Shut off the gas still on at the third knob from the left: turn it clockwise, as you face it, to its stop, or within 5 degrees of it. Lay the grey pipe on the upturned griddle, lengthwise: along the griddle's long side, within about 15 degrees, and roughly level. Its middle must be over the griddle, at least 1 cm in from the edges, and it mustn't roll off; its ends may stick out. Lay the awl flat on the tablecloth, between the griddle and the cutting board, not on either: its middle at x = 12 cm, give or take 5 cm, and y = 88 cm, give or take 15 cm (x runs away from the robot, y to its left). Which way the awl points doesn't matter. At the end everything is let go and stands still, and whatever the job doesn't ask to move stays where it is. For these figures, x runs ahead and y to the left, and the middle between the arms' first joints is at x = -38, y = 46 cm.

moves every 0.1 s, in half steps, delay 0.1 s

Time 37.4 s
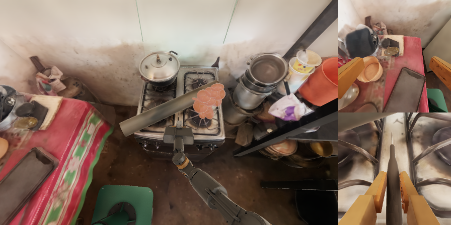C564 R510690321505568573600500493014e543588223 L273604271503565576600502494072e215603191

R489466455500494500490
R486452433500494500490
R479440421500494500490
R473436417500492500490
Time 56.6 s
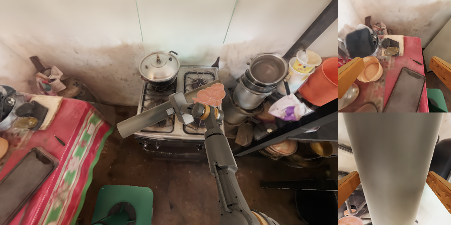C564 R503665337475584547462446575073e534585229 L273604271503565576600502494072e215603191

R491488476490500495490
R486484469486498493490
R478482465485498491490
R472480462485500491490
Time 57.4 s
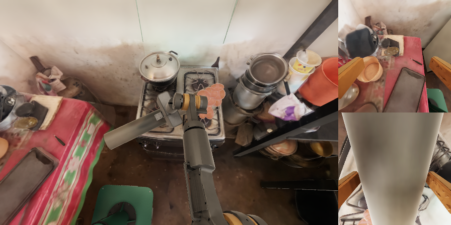C564 R490659323484595528456468584073e518577229 L273604271503565576600502494072e215603191

R420494473485496491490
R418494475488496493490
R418496475490496495490
R420498475492496494490
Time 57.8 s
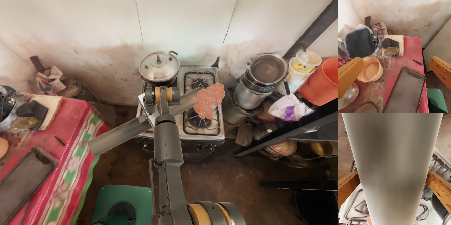C564 R473658318489598518452479585073e505575232 L273604271503565576600502494072e215603191

R418502475496494496490
R420502475498494498490
R422502474498494498490
R420504475500494500490
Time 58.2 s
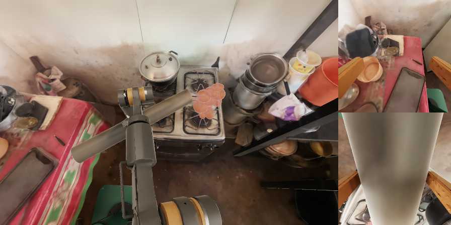C564 R454658312491599514448483584073e493574232 L273604271503565576600502494072e215603191

R421506477500494500490
R421506478500492500490
R421508478500492500490
R421508478500492500490
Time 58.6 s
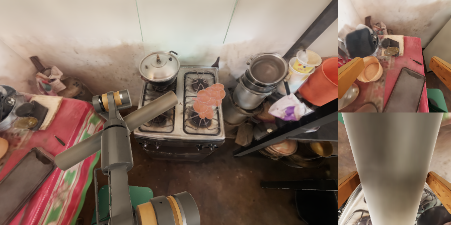C564 R437659307490599514444483581073e483574231 L273604271503565576600502494072e215603191

R421508478500492498490
R421510478500492498490
R421510478500492500490
R421510478500492500490
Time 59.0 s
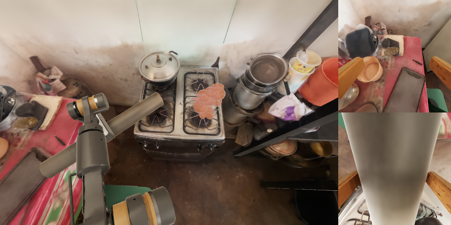C564 R422660304489598514440483578073e474576231 L273604271503565576600502494072e215603191

R421510478502492502490
R419510479504490504490
R423512478504490504490
R423514478504492504490
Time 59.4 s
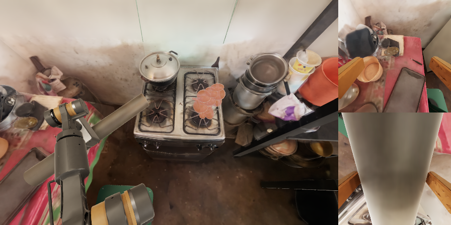C564 R405662299486598515436480574073e465578231 L273604271503565576600502494072e215603191

R421514480506492506490
R421514480508490508490
R423516480508490508490
R425516480508492508490
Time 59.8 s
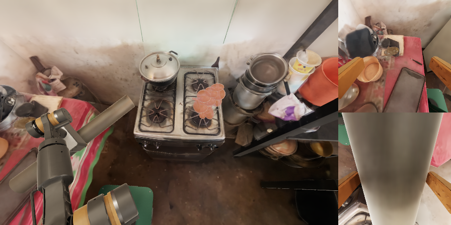C564 R388665295480596519432473568073e457580229 L273604271503565576600502494072e215603191

R425518480509492510490
R425520480511490511490
R425520482511490513490
R427520482509492512490
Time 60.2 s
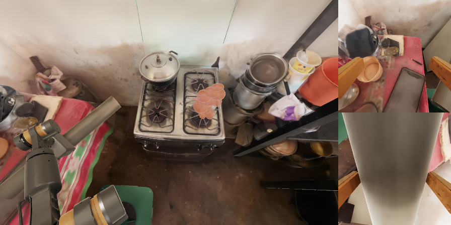C564 R371668292471592525431461561073e451582227 L273604271503565576600502494072e215603191

R425522480511492511490
R427522482511492513490
R425524482511492513490
R425524482511492513490
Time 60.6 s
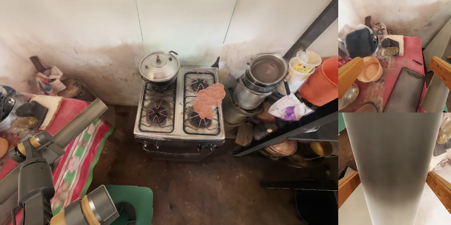C564 R354672289460586531432449553073e445586226 L273604271503565576600502494072e215603191

R427524482509492514490
R427524480509492514490
R425524482509492514490
R427526480509492514490
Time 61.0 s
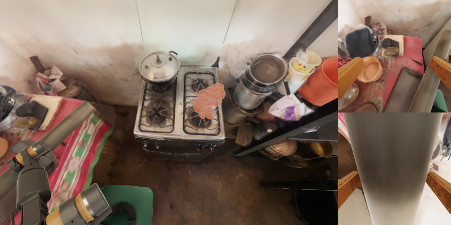C564 R338676286449579535436438545073e439592226 L273604271503565576600502494072e215603191

R426526474509492514490
R428528470507492512490
R432530464507492512490
R438530459507494512490
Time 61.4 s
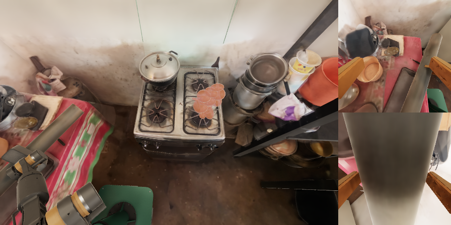C564 R322681281439570537441429537073e432600226 L273604271503565576600502494072e215603191

R445530455505494510490
R449530453504494508490
R457530452504494508490
R461528452504494506490
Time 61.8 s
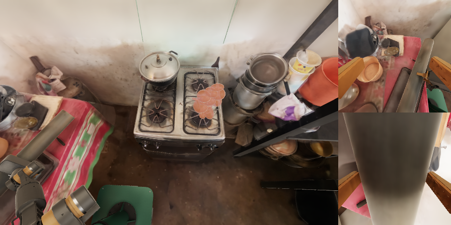C564 R309688270431563537445422530073e424607223 L273604271503565576600502494072e215603191

R467526456502496504490
R470520460502496504490
R476520465
R478518471500496500490
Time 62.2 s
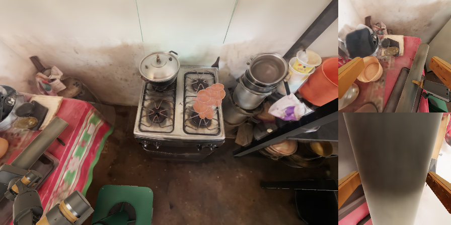C564 R303692263429561536446420528073e420611219 L273604271503565576600502494072e215603191

R481514475
R485512479
R489510485
R489508487
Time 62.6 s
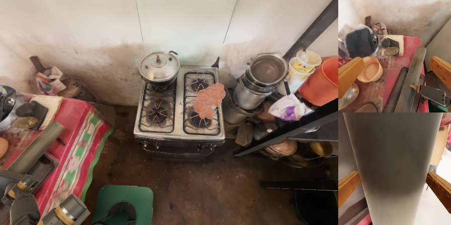C564 R299695258428561535446420527073e417614217 L273604271503565576600502494072e215603191

R496508492
R500510498
R500512500
R500510500
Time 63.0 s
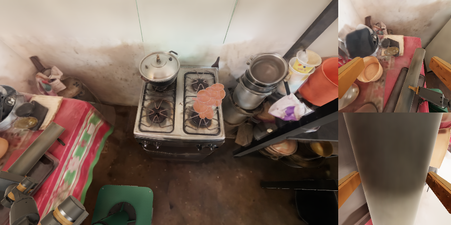C564 R298696257428561535446420527073e416615215 L273604271503565576600502494072e215603191

R500506500
hold
hold
hold
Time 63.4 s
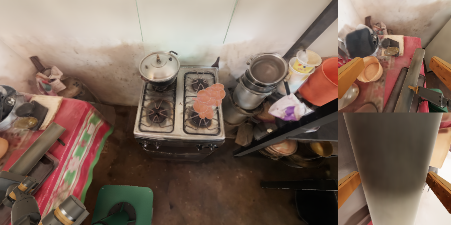C564 R298697257428561535446420527073e416616216 L273604271503565576600502494072e215603191

R500500500500498500514
hold
hold
hold
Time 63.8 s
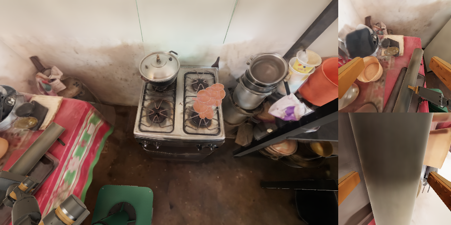C564 R298697257428560535446420527076e416616216 L273604271503565576600502494072e215603191

hold
hold
hold
R506496498
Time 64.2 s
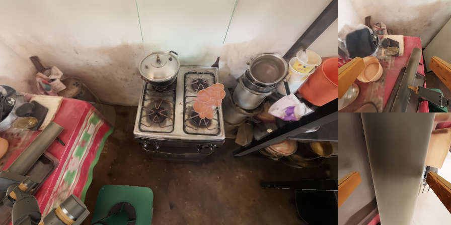C564 R298697257428560535446420527074e416616216 L273604271503565576600502494072e215603191

R512490493
R514484493
R516482493
R526470491
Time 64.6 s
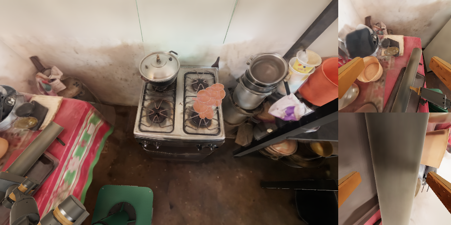C564 R300695255428560534446420527074e418611216 L273604271503565576600502494072e215603191

R533456488
R539444486
R543438484
R533452488
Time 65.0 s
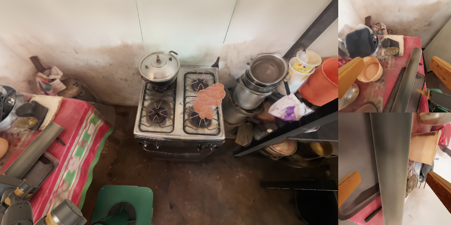C564 R308685252428561534446420527074e423600214 L273604271503565576600502494072e215603191

R524468493
R512484497
R502494500
hold
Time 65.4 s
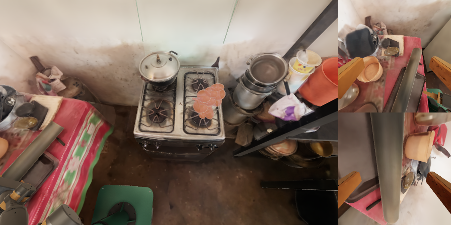C564 R312680251428560534446420527074e427592213 L273604271503565576600502494072e215603191

hold
hold
hold
hold
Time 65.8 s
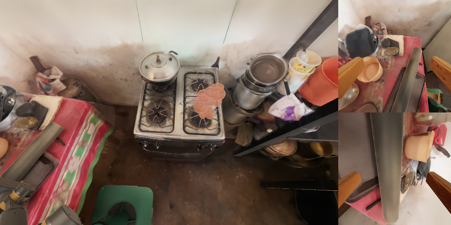C564 R312679251428560534446420527074e427592213 L273604271503565576600502494072e215603191

hold
hold
hold
hold
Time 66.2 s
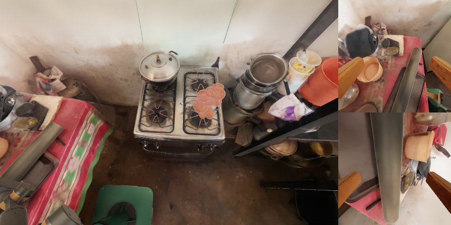C564 R312679251428560534446420527074e427592213 L273604271503565576600502494072e215603191

hold
hold
hold
hold
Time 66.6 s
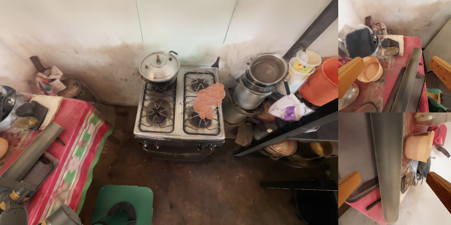C564 R312679251428560534446420527074e427592213 L273604271503565576600502494072e215603191

done
